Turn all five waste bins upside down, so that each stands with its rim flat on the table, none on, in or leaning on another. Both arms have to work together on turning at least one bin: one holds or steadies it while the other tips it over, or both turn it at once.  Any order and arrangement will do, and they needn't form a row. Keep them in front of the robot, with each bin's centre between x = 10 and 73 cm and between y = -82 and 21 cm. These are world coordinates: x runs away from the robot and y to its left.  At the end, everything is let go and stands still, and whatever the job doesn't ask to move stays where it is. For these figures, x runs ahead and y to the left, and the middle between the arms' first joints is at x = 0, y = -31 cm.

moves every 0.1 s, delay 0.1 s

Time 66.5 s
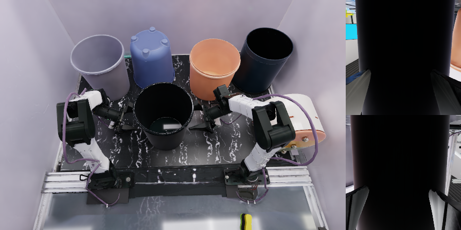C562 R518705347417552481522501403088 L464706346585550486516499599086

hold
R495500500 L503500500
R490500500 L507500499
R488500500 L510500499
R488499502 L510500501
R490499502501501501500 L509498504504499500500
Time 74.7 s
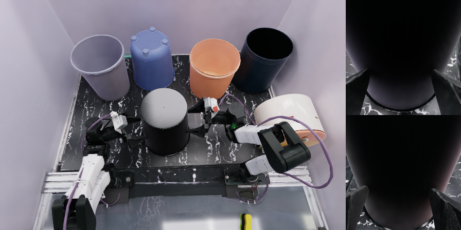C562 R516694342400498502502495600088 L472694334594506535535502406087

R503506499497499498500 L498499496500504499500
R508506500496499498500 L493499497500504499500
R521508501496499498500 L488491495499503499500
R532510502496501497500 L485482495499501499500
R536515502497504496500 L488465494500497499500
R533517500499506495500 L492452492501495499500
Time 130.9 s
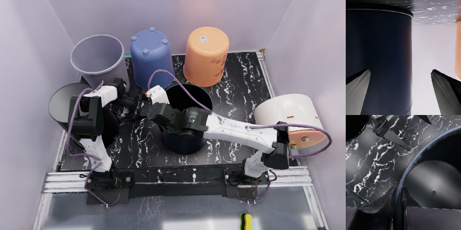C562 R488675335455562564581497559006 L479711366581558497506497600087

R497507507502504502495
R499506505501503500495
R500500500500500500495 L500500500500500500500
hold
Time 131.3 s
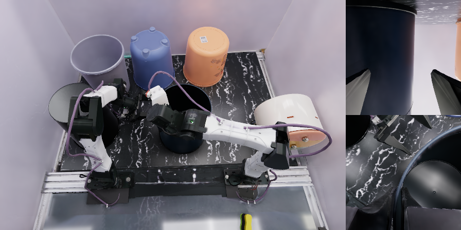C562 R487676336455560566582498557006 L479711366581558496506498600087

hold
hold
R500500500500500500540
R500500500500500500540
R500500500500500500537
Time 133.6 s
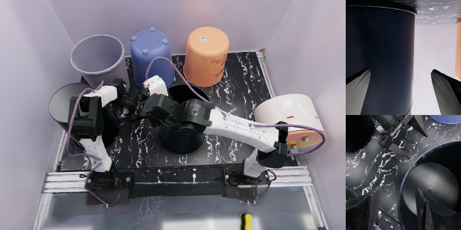C562 R487662336455560566582498557048 L479711366581558496506498600087

R500498500
R500498500
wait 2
R510494506496503503500 L499487499502500503500
R521489512493505505500 L498473498505501506500
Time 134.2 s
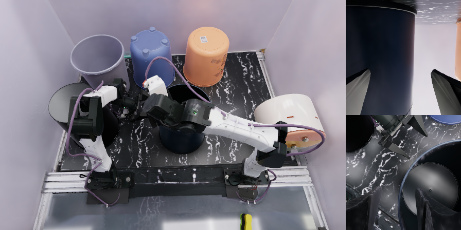C562 R486662335455560566582498557048 L479711366581558496506498600087

R532484517490508508507 L497459498507500507500
R541480522488511510507 L496445500512500509500
R544475520487511511505 L496440501514501509500
R532477510490507510500 L497456500510501508500
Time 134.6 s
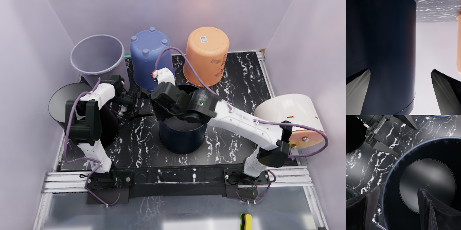C562 R494661342458565564586505551055 L478702365579561498506495600087

R531480508490507510500 L496461498508500507500
R532487508489507509500 L496463495506500506500
R538487513487509510500 L496454495508500506500
R532486511491508508500 L497458497509500505500
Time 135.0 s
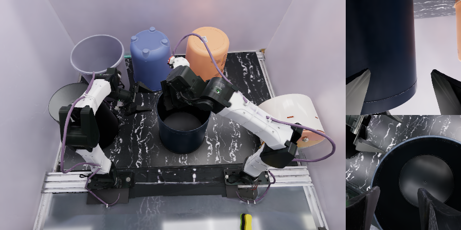C562 R503657347459568561589516542055 L477691365577563501506491599087

R530485507491508509509 L498455497510500503500
R529487504490507510509 L498456496508499502500
R534488508488509511506 L499450497508499500500
R530489507491508509500 L499457498508499500500
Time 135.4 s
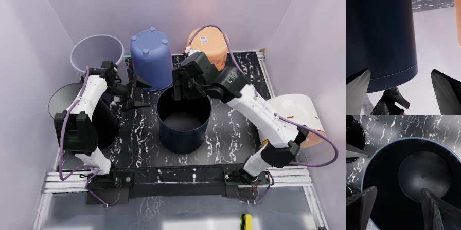C562 R511654352460571558591525532063 L477680364577563504506486599087

R527490504491507509500 L500454496508499498500
R524492501490507510500 L500451495507498495500
R529493504488509511500 L501444495506498493500
R525493504491508509500 L501451496507498494500
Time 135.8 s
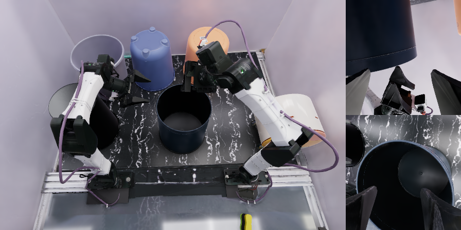C562 R520654357461574554592534520063 L477669364578562507505482598087

R522495502491507509508 L502449492506497492500
R519499501490506509508 L503449487504497491500
R522501503488508510506 L504443485503497490500
R519500503491508508500 L503451488504497492500
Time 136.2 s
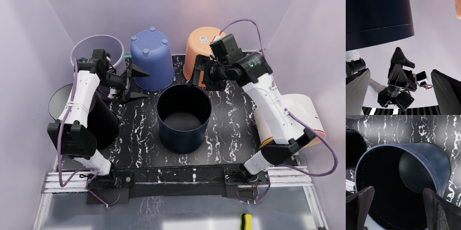C562 R527653360461577551591541508071 L477659362582556510502481598087

R516503502490507508500 L503457478503497494500
R514506502488507509500 L504465467501496496500
R518509504486508510500 L505466459500495497500
R520515507484510510508 L504480453499495500500
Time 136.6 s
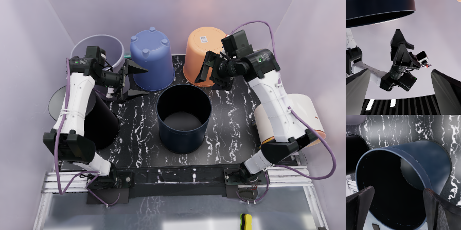C562 R534654362460578548588547497071 L478648357584552513497480598087

R516519505483509510508 L502496452498495503500
R514522503482508510506 L500511456496494506500
R513525502481508510500 L498527469496495508500
R512527501480508510500 L496537480498495509500
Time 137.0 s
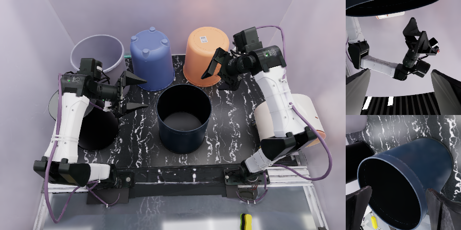C562 R540656366459580543583552482079 L479646341584552514494483598087

R511528500480509510500 L495544489499496510500
R509528499480508510507 L497547500501498509500
R508528498480508510507 L499544508503499507500
R507527497480508511505 L500544513505500506500
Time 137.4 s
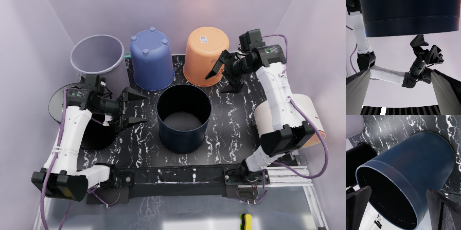C562 R544662367456583535577554467083 L478660335581558510492493599087

R504522496484506509500 L500530513507501505500
R503522494483506509500 L501529515508502504500
R503522493483506509500 L503531517508503503500
R504527493481507510500 L504542518506504502500
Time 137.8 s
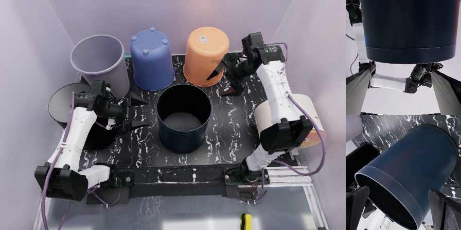C562 R546667368453584527572554456085 L478671336579560508493496600087

R503523493483506509500 L503532516506503502500
R502524493483506509500 L504530516508504501500
R500523492483506510500 L505529515508504499500
R501526491481507510500 L506539515506505499500
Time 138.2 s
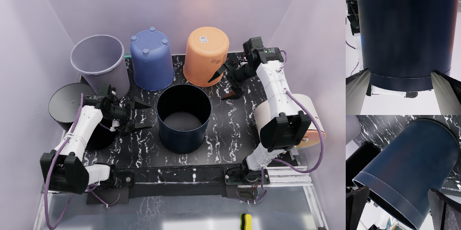C562 R547673367450584519566552446085 L478683339579561505495500600087

R500521493484506509500 L506529513506504499500
R499521493483506509500 L507527512507505497500
R497522491483507510500 L508527511508505496500
R497526489481508511500 L509537509506505495500
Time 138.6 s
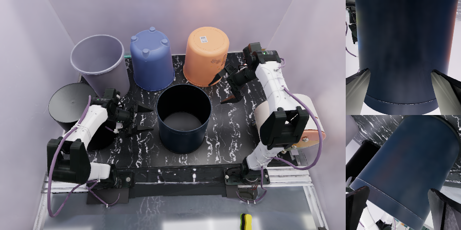C562 R548679366446584511561548437085 L479695341579561501497503600087

R498521490484507509500 L507529507506504496500
R496524490482507510500 L508525506507504496500
R495527488479508512500 L508523507508505495500
R493535482474509514500 L508518506508504496500
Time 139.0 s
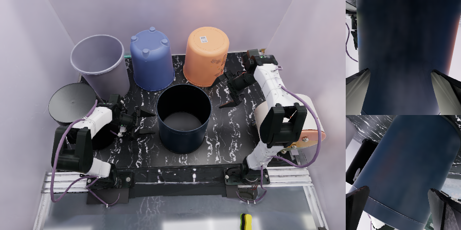C562 R548685364442581503555542428085 L480706341581559497499506600087

R491539480470510515500 L506512504507504497500
R489537478471511515500 L505499505509503498500
R487532479473511515500 L504494506509503498500
R490521484479509512500 L504494505507502498500
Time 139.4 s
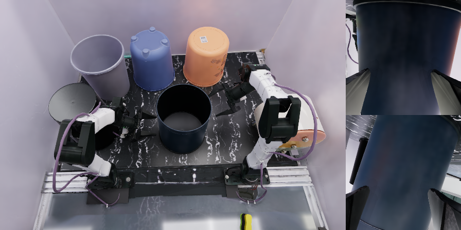C562 R546697359435575488547527416085 L481711342582557496500506600087

R491516487481509511500 L504495504507502499500
R491513488483508511500 L503495504506502499500
R491514485482508510500 L502496503505501499500
R492513485482507509500 L501496502503501499500
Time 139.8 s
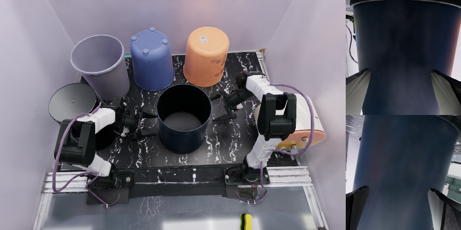C562 R544703356429568482540518410085 L482711342582557497502502600087

R494509488485506508500 L500497502
R494506489487506507500 L500497501
R494505489487506507500 L500498501
R494506488487506507500 L500498501
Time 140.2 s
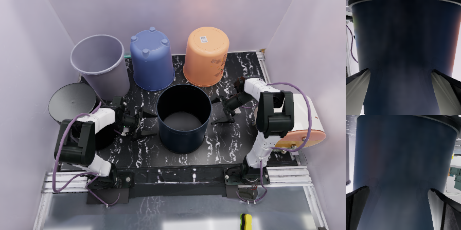C562 R543707354426564479537512408085 L482710342583556498503500600087

R494507488486506507500 L500498501
R494507487486505507500 L500498501
R495504489488505506500 L500498501
R495501490489504505500
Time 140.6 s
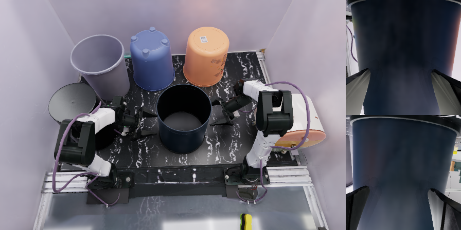C562 R542709353424561477534508406085 L482710343583556498503500600087

R496499491491504505500
R496498491491503505500
R497498491491503505500
R497498490491503504500
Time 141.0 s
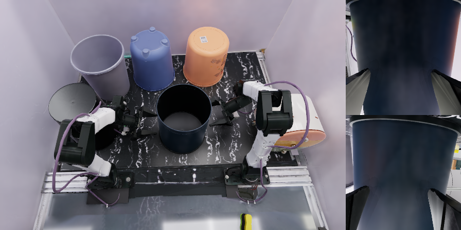C562 R541709353423560477533507406085 L482710343583556498503499600087

R497498491492503503500
R498498493493502502500
R499497496496501501500
R500497497
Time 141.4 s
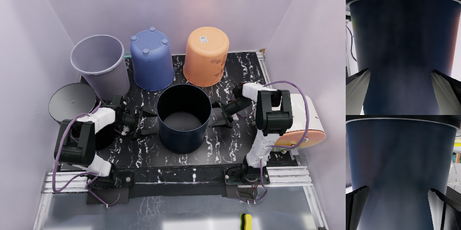C562 R541709351421557476531503405085 L482710343583556498503499600087

R500499498
hold
hold
hold
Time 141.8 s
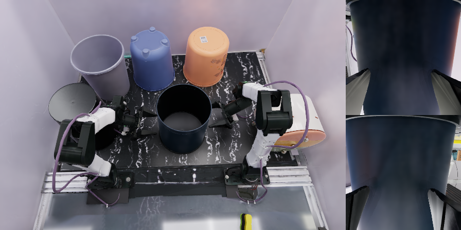C562 R541709351421556475531501405085 L482710343583556498503499600087

R497500499 L504500500
R493500499 L509500501500499501500
R490499499 L511500502
R489499500 L511501503
R488497501503500501500 L508502504
R488495500504500502500 L508502504500498500500
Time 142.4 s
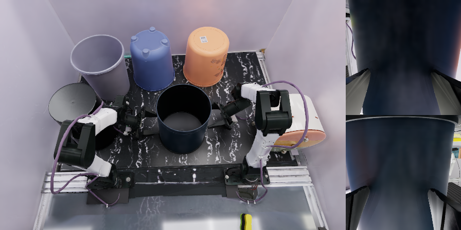C562 R539710350421556474530497405085 L485708342583555497504500600087

R484490497504499505500 L511497500502501498500
R481484494504498507500 L513493497504503495500
R476469492504497512500 L517477494506506490500
R472455490503497516500 L521461491508508485500
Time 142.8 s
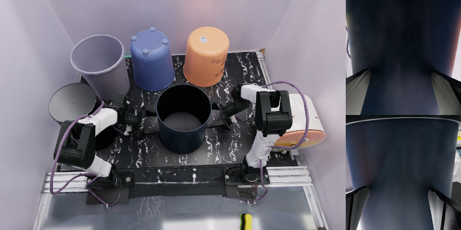C562 R539710350420555475527495404085 L485708343583556498501502600086

R473441491512496518500 L520448491517509486500
R474429492520496520500 L520438492526510487500
R474434492518496519500 L519446492524510487500
R475438492520496522500 L519454494527511488500
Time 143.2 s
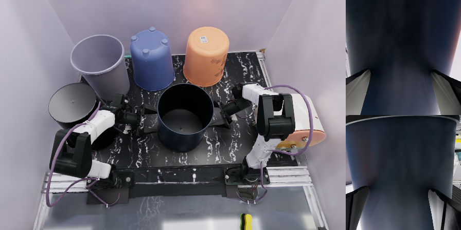C562 R538704350420557480527505404086 L486700343584554504499494600086

R476444491522495524500 L518463496529512488500
R476446491526494527500 L518466497533513488500
R476442490531492530500 L517465497539514487500
R477439489534490532500 L516467497539515486500
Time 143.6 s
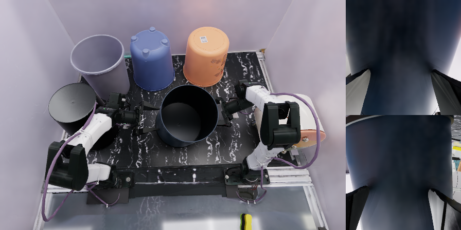C562 R538699350419558489527519406086 L486693342586550511502475597087

R477437487536488534500 L514470498539515485500
R477438485537487535500 L514473499538515486500
R478437483538485535500 L512474500539515486500
R478436482538484534500 L510474502540514488500
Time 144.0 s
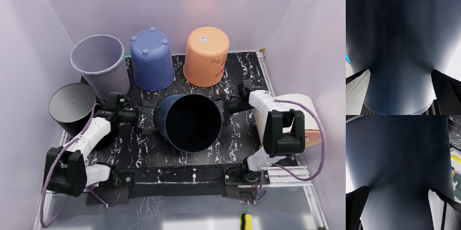C562 R538696350415553500527544414086 L488688341590540514509450586087

R479436481539482533500 L509475505541513489500
R480438479538482532500 L507476508541511491500
R482440478538481530500 L506479511541509492500
R483443476538480528500 L505481513542507494500
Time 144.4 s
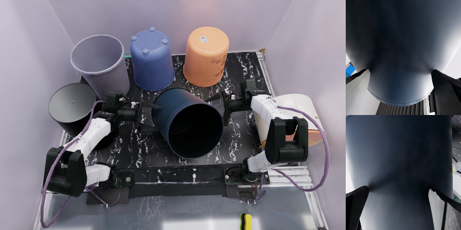C562 R537691351410543509526568432087 L488683339595529511513429569088

R483445475538479526500 L505480515543507494500
R483448473539479523500 L506478514544507495500
R484450472540479521500 L507476514545507495500
R484451472541479519500 L507473513546506496500
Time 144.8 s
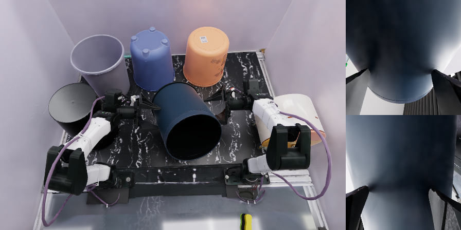C562 R537686350407534514524585453087 L488682339597524511516414548088

R484453472541478518500 L508470513547506496500
R483455472542478516500 L508468511547506496500
R483458471542478514500 L509467509548506496500
R482459470543478513500 L509465508548506495500
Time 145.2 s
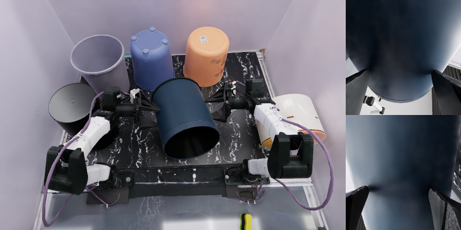C562 R537682350405526519522595479087 L487680340597521512518404524088

R482461470544478511500 L509464506549507495500
R482463471545479509500 L510464506550507495500
R481465471545479508500 L510463505551507495500
R481468472546479506500 L509463504551507494500
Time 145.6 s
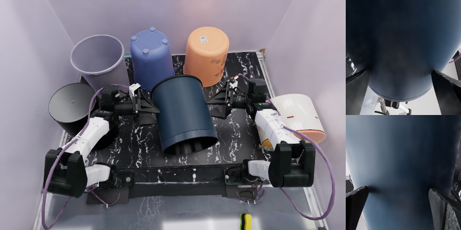C562 R537678349404519522520598506087 L487679340597518514519402497088

R481470472546479505500 L509463504551507494500
R481473473546479504500 L509464503552507494500
R481476473547480503500 L509465502552507494500
R481479473547480501500 L509466501552508494500
